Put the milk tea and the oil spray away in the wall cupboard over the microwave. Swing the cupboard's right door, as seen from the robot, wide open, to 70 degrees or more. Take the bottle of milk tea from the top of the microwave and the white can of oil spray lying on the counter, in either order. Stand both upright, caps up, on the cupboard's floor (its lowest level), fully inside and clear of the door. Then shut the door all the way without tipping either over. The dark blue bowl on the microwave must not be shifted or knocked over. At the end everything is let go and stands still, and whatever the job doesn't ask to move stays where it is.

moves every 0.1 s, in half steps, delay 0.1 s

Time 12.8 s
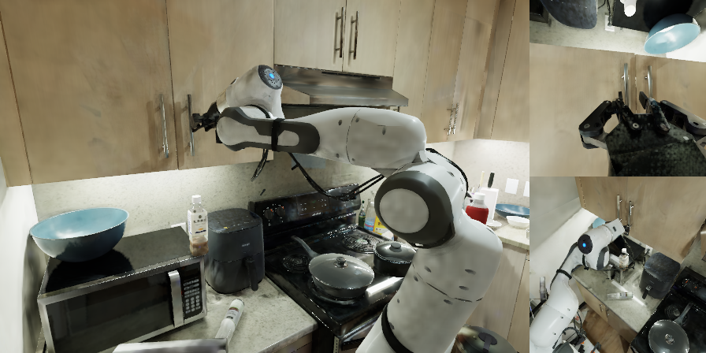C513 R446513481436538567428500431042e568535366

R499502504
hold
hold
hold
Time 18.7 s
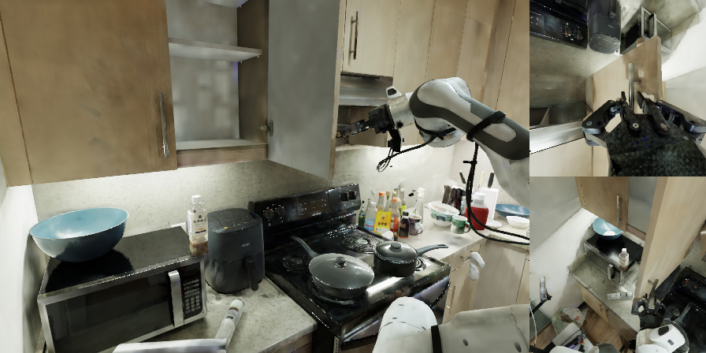C513 R552519472418537543454500411030e628562347

R485514492500492500500
R490510495500494500500
R495508497
R499508496
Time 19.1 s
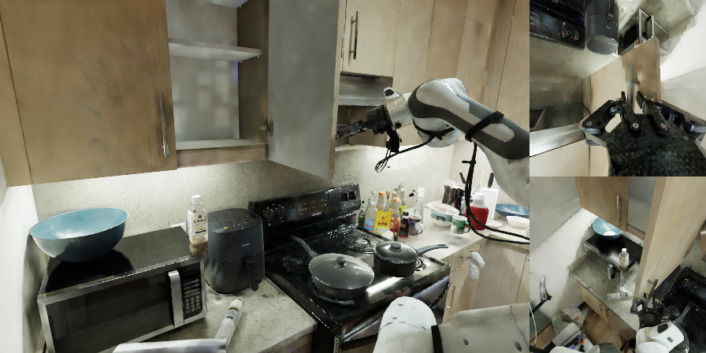C513 R550520472417538541456500410030e629563348

R501504496
R503502495
R503502495
R503500495
R503500495
R503500495
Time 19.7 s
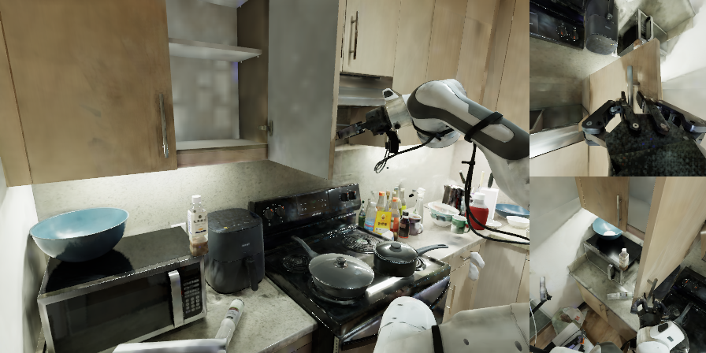C513 R550521472417538540457500410030e629563348

hold
hold
hold
hold
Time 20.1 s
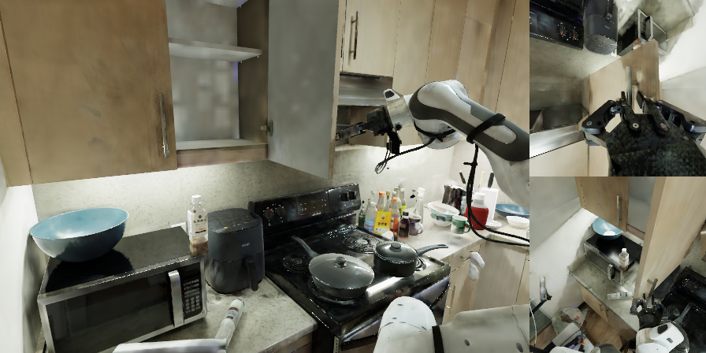C513 R550521471416537540457500410030e630564348

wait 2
R521508494498504499500
R541516485495506497500
R560566477482516495500
R573612471471526494500
R561658473462534493500
